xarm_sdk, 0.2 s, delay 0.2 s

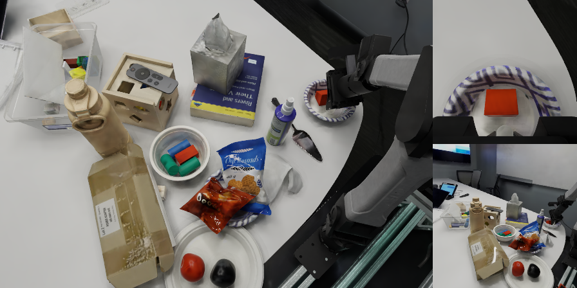R 235 -285 28, 41 -24 -88, -51 -86 -1, 21. Camera 102 268 701, 34 -29 -89, -64 -77 0
arm.set_servo_cartesian([235.3, -285.4, 27.8, -179.5, -28.3, -30.9])
arm.set_gripper_position(242)

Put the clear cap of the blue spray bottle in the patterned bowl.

arm.set_servo_cartesian([233.8, -284.1, 22.0, -179.4, -28.7, -30.4])
arm.set_gripper_position(123)
